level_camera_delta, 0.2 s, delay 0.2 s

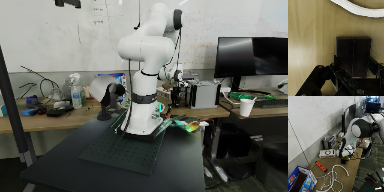R 257 514 1251, 0 100 0, -24 0 97, 64. Camera 525, 0 33 94, 100 0 0

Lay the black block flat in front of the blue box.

R494486497500501500460
